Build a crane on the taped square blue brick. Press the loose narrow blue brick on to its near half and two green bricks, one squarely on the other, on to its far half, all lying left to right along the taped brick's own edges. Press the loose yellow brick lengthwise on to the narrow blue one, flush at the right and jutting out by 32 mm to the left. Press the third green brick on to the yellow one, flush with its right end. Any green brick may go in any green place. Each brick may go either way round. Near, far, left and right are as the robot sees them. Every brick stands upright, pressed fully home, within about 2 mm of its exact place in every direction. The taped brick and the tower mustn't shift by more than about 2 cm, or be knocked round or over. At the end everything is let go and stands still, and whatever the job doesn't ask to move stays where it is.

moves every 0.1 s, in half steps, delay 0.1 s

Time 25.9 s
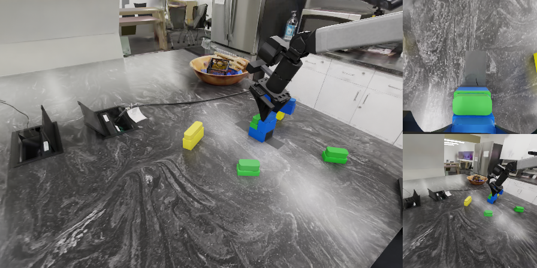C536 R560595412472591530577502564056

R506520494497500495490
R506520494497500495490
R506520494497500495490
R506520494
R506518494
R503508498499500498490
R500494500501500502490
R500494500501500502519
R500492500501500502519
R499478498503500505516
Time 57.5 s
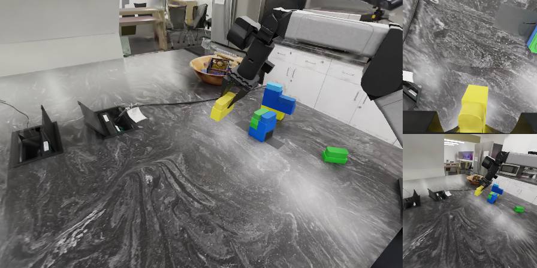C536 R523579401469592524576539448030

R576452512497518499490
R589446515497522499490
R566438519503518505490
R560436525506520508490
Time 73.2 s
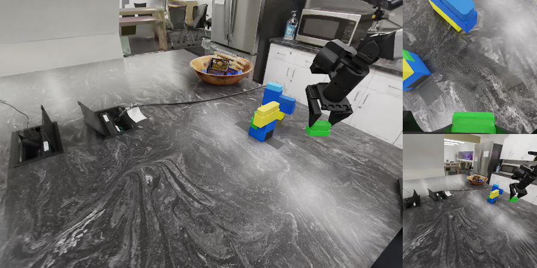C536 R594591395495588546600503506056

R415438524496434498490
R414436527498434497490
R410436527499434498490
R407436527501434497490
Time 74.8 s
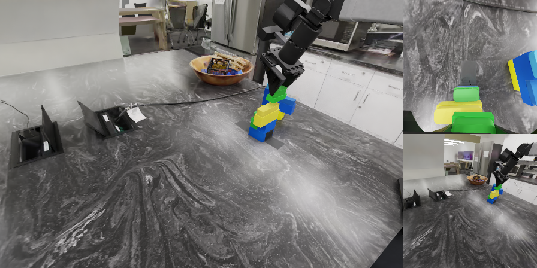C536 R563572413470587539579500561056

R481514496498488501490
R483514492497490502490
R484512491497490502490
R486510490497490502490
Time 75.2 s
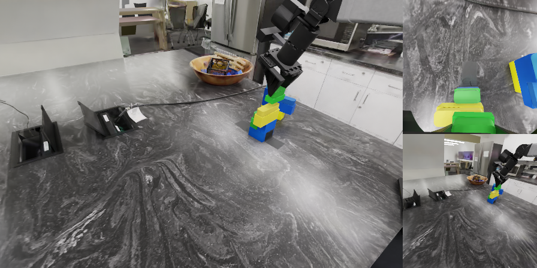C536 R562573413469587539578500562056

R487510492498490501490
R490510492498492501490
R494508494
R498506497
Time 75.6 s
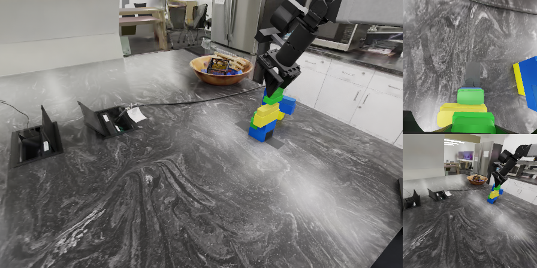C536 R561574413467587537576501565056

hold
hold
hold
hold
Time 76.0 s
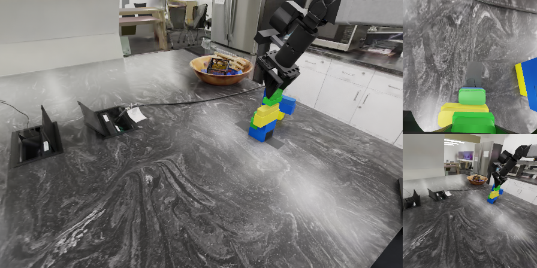C536 R560574412466587537576501565056

R502506499
R502510496498500501490
R504512495
R502502496
R500492500
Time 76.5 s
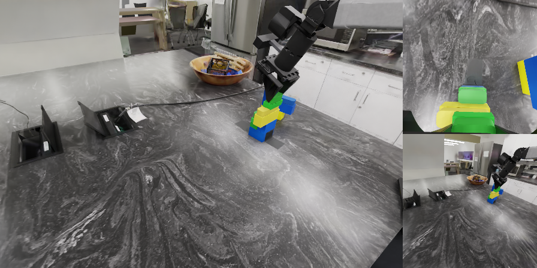C536 R561577412468588535575502566055

R499484503502500506490
R501484502
R503486501
R503486501
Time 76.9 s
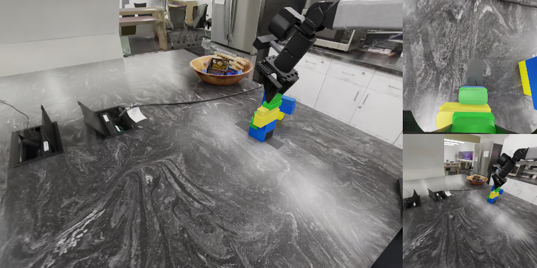C536 R560578412467588535575502566055

R503486501
R502486499
R502486499
R502488499
R503492501
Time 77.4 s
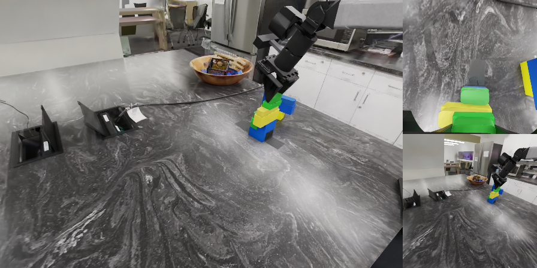C536 R560577411465587534575504567055

R504496502
R504498502
R504502502
R504502502
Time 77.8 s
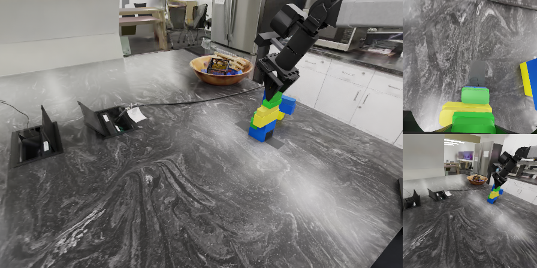C536 R560576411465587535574504567055

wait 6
R499508503499500498490
R501518504498500497490
R501526504497500495490
R499534506496500493490
R498532504496500493490
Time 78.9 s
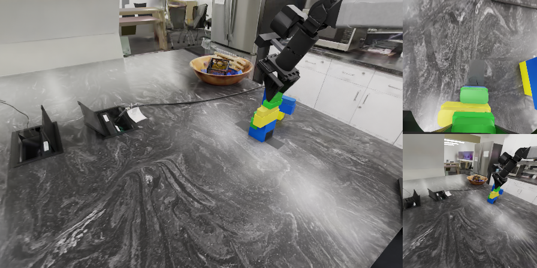C536 R560577411465587535575504566055

R497536502494500492490
R497542502492500491490
R498546501491500490490
R500550500492502488490
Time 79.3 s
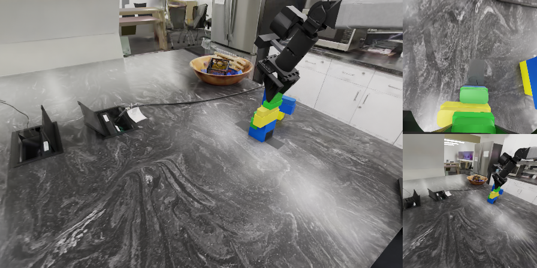C536 R560577411465587534575504566055

R502550499493502486490
R503550498493502486490
R505548497493504486490
R506546498493504486490
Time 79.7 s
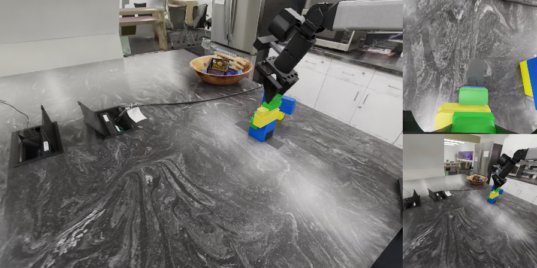C536 R560579412466588534575503566055

R506546498493502486490
R506544498494502487490
R505542497492502488490
R505538497493502490490
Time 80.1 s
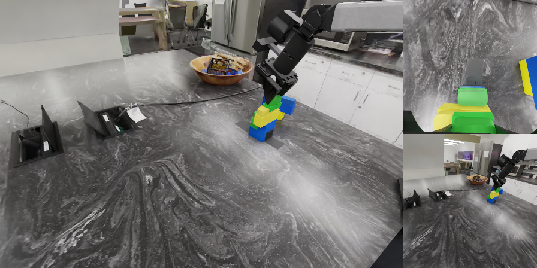C536 R560580412468588534576502565055

R505528497494500492490
R504520492494500492490
R504520492494500492490
R502508496498500497490
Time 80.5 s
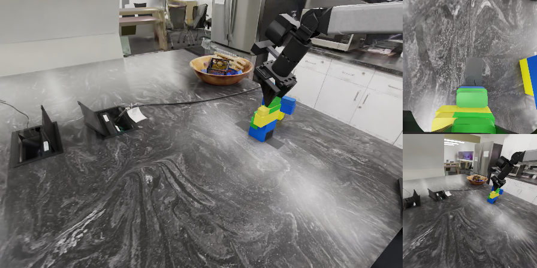C536 R560582413469589534576501565055

R501494502501500502490
R501494502499500503520
R502492499499500503520
R501478497503498505516
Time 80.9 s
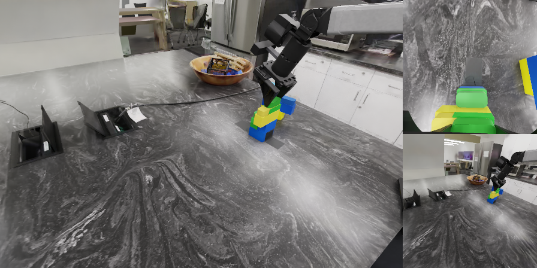C536 R560582412470589535576501564067

R499460496507498510500
R501440494509498513500
R506420494514498517500
R506398491517498522500
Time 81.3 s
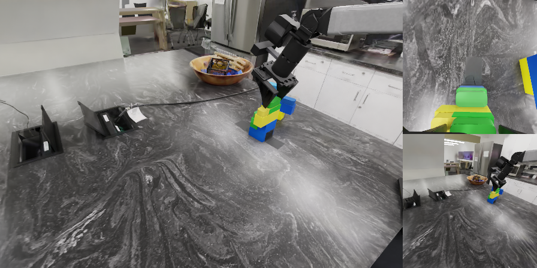C536 R561582412470589535576501564074

R509382489521498524500
R512382482521498524500
R519394475518498524500
R526414470515498519500
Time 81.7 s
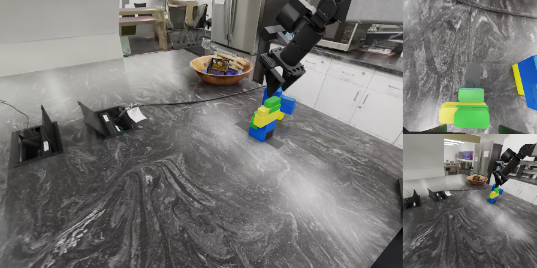C536 R562571411463583541576502564074

R526426468514498517500
R516440477510498515500
R507450488509498513500
R498458494508498512500
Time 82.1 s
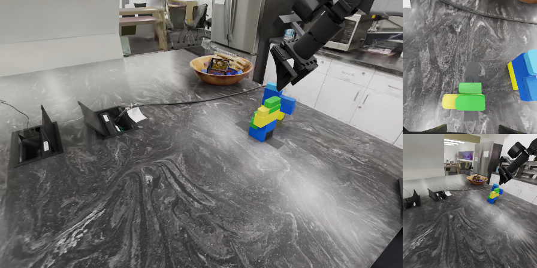C536 R566565407461581544576502564074

R498462494507498510500
R497462495508498512500
R497462495508498512500
R497464495507498510500
R495470496504498509500
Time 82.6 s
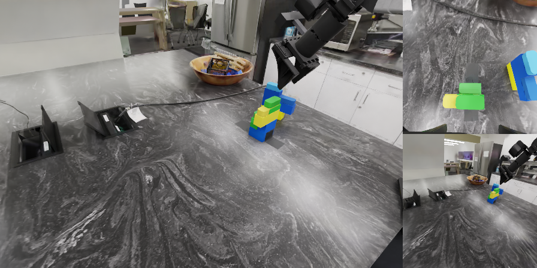C536 R567563407460580545576502564074

R494482499502498506500
R493492500
R492494503
R492494503
R494494502
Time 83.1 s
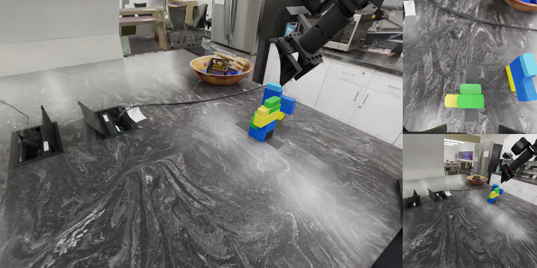C536 R567560406458578546576503565074

R495498503
hold
R498504501
R498504501
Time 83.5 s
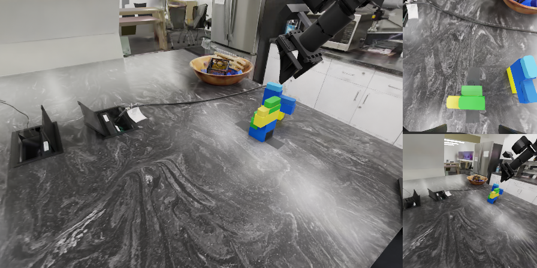C536 R567559406456577546576504565074

R501504502
R499504503
R501506502
R500506500
R501506502
R500506500
R500506500
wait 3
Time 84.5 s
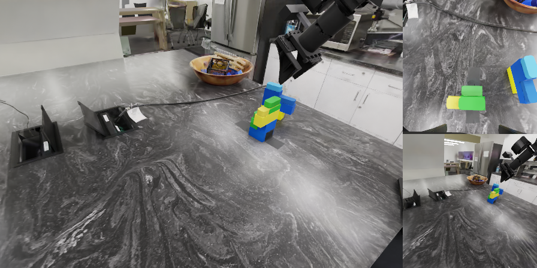C536 R566560407457577546576504565074

hold
hold
hold
hold
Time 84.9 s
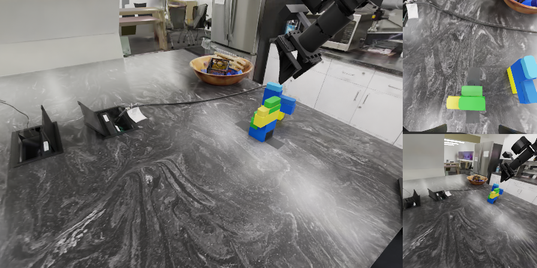C536 R566560407457577546576504565074

hold
hold
hold
hold
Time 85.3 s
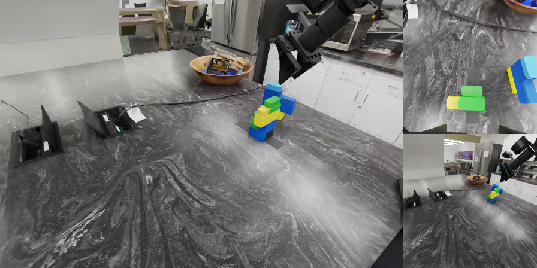C536 R566560407456577546576504565074

hold
hold
hold
hold
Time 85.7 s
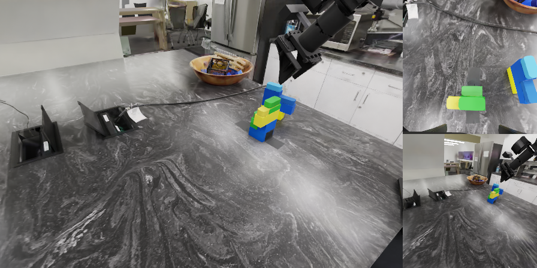C536 R566560407456577546576504565074

done
